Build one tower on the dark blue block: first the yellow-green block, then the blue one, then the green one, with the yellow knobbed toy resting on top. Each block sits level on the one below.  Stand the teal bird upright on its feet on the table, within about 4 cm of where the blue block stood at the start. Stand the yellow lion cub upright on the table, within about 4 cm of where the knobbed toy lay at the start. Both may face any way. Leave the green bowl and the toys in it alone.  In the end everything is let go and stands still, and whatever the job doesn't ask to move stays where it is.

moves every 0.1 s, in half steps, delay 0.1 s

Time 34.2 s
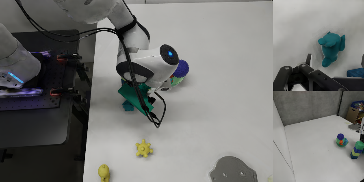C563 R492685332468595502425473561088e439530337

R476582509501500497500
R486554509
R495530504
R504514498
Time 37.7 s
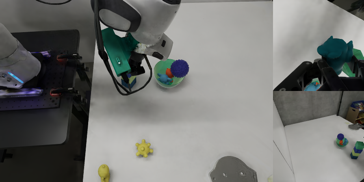C563 R487632349475595518468475591042e407501351

R428500674502564499490
R434538682503566501490
R441556682502568504490
R476548683503570501490
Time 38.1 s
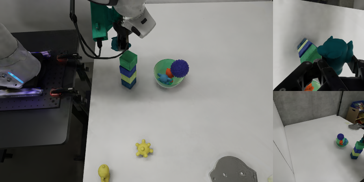C563 R479635377481595525499474597042e399498358

R513536686503570497490
R537534686504566494490
R548540685503562497490
R556564668504562500490
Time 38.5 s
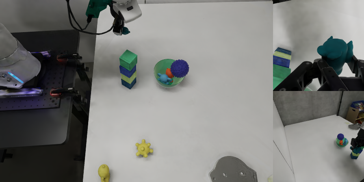C563 R482642404495596528530475592042e404500364

R568582658508564503490
R571616639509564505490
R567646626510564507490
R553676597508556507490
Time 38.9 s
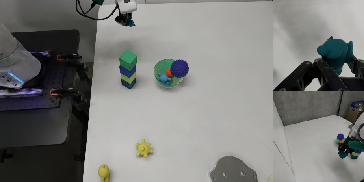C563 R489654425505596529556473578042e418509371

R545692574507550506490
R534680555507536506490
R525660546506524504490
R526618532505512502490
